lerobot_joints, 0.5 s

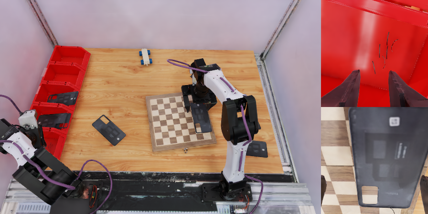R joints 15 116 93 -62 -2 8, 359 -199 69, 8 4 -100, 14 -99 -3, 91. L joints 55 69 40 -39 20 39, 169 475 69, 49 10 -87, 20 -98 1, 27. Camera -157 -26 992, 49 0 -87, 2 -100 1
{"right_j1.pos": 15.4, "right_j2.pos": 116.0, "right_j3.pos": 93.3, "right_j4.pos": -61.9, "right_j5.pos": -1.5, "right_j6.pos": 7.8, "right_grip.pos": 99, "left_j1.pos": 54.6, "left_j2.pos": 68.6, "left_j3.pos": 40.1, "left_j4.pos": -38.8, "left_j5.pos": 20.5, "left_j6.pos": 38.6, "left_grip.pos": 29}

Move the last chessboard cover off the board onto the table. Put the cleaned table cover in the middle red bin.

{"right_j1.pos": 14.2, "right_j2.pos": 118.7, "right_j3.pos": 93.2, "right_j4.pos": -62.7, "right_j5.pos": -0.6, "right_j6.pos": 7.1, "right_grip.pos": 100, "left_j1.pos": 54.6, "left_j2.pos": 68.6, "left_j3.pos": 40.1, "left_j4.pos": -38.8, "left_j5.pos": 20.5, "left_j6.pos": 38.6, "left_grip.pos": 30}
